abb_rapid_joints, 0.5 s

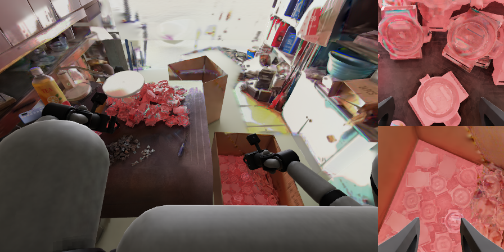R joints 3 38 -18 -97 26 38 -4, 506 -226 246, 54 19 -82, 34 -94 0, 37. L joints -7 60 -4 -100 46 43 -15, 564 395 415, 61 -15 -77, -24 -97 0, 82. Torso joints 455. Base. Camera 62 57 928, 69 0 -72, 1 -100 1
T_ROB_R: MoveAbsJ [2.6,37.5,-18.4,-97.1,25.6,38.1,-4.4], vmax, fine, tool0;
T_ROB_R: g_MoveTo 36.8;
T_ROB_L: MoveAbsJ [-6.9,59.7,-4.1,-99.6,46.5,43.3,-14.9], vmax, fine, tool0;
T_ROB_L: g_MoveTo 82.2;
Set_torso [455.4];
Set_base [0.0,0.0,0.0];

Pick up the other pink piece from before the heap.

T_ROB_R: g_MoveTo 38.0;
T_ROB_L: MoveAbsJ [-8.9,56.6,-5.9,-96.1,43.3,42.7,-16.0], vmax, fine, tool0;
T_ROB_L: g_MoveTo 83.6;
Set_base [-0.1,0.0,0.0];
